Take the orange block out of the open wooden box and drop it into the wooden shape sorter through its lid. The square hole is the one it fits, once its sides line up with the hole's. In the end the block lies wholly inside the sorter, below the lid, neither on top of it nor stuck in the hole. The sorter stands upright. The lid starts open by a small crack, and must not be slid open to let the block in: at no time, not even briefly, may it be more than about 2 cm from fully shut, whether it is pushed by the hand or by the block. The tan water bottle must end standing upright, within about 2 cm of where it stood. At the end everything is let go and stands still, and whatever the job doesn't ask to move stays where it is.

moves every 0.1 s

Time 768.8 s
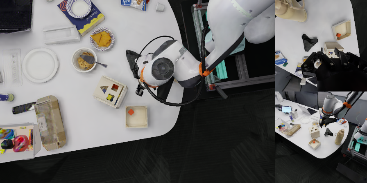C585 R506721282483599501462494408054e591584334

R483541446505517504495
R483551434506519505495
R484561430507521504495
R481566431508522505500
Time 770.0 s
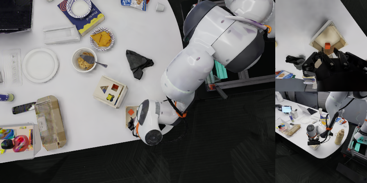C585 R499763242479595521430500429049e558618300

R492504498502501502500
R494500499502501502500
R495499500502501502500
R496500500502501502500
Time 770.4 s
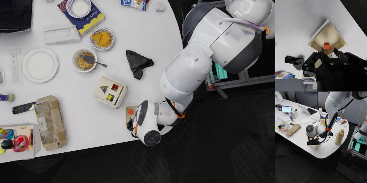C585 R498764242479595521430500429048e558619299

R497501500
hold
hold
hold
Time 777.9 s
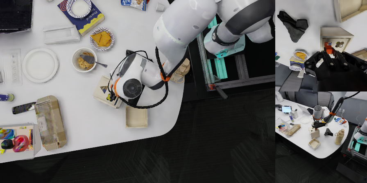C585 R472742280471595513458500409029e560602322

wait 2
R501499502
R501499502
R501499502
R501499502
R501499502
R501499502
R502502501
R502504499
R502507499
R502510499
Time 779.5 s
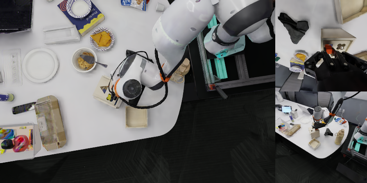C585 R473745281473595514458501409029e559604322

R496505496
R496503496
R496502496
R496502496
R496502496
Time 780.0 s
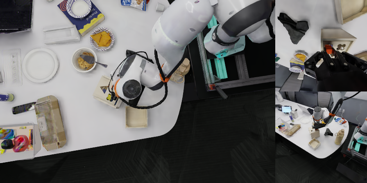C585 R473745281473595514458501409029e558604322

R496502497
R497502497
R499501499
R499501499
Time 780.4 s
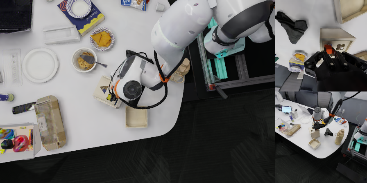C585 R472746280471595513458500409029e558605321

hold
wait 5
R500502500
R500503500
R500505500
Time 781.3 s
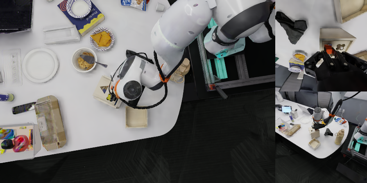C585 R472746280471595513458500409029e558605321

R500507500
R500508500
R500506499
R500504499
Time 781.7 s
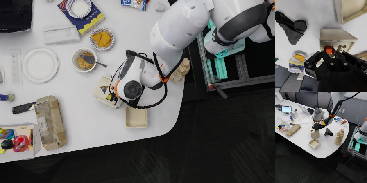C585 R472748280471595513458500409029e557606320

hold
hold
hold
hold
R499500500500501501514
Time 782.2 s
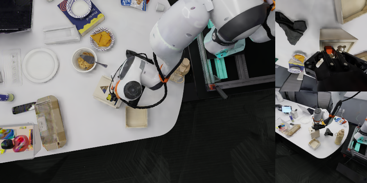C585 R472748280471595513458500409029e557606320

R500500500500501500507
R500500500500500500507
hold
hold
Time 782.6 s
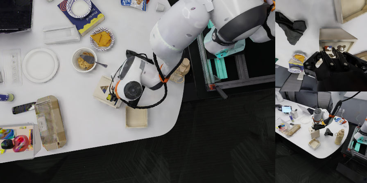C585 R472748280471595513458500409036e557606320

hold
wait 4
R500494500
R500488500
R500474500
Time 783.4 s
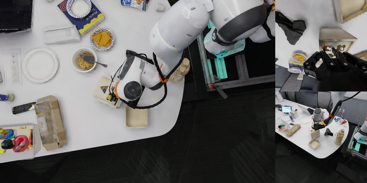C585 R472748279470595513458499409036e557606320

R502461501
R504450502501500499520
R507444504502500499520
R510449506502500498523
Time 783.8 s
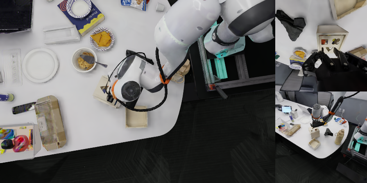C585 R469738278469594513457498410048e561602321

R512458508501499497514
R514474509501499497505
R514486509501499497500
R513494508501499497500
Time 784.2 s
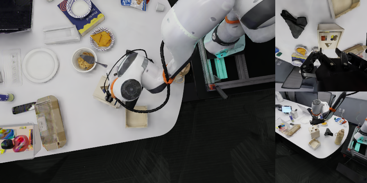C585 R469728278468594513457498410062e566597324

R513497507501499497500
R511497506501499497500
R509495505
R506495504
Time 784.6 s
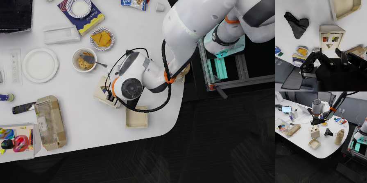C585 R471728279470595514458500409062e567597325

R503496502
R501498501
hold
hold
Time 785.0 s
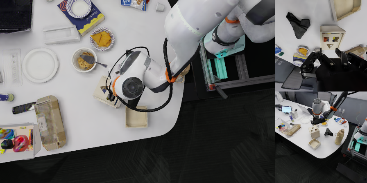C585 R472727280471595514458500409062e568595325

R499502499
R499502499
R499502499
R499502499
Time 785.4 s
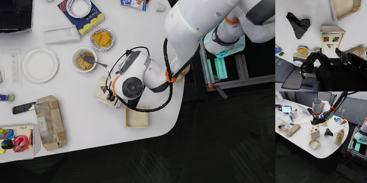C585 R472727280471595514458500409062e568595325

R499502499
R499502499
R499502499
R499502499
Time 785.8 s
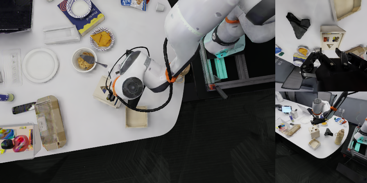C585 R472727280471595514458500409062e568595325

R499501499
R498501499
R498500499
R498500499
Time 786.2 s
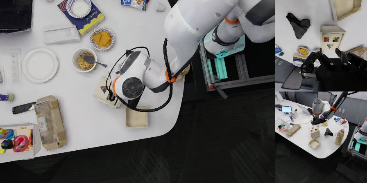C585 R473727280471595514458500409062e568596325

R498500499
R498500499
R498500499
R498500499
R498500499
done
